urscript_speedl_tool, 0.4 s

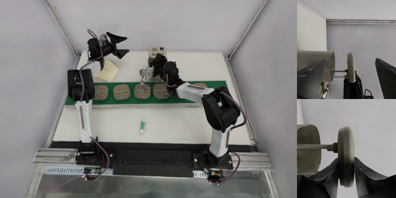R 46 621 628, -49 8 87, -1 -100 8, 24. L -146 634 749, 76 2 65, 0 -100 3, 88. Camera 844, -1 87 50, 100 1 0

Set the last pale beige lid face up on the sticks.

speedl(in_tool([0.004, -0.002, -0.001, -0.02, 0.00, -0.02]), a=5) # right
rq_move(222) # right
speedl(in_tool([0.000, 0.000, 0.000, 0.00, 0.00, 0.00]), a=5) # left
rq_move(0) # left
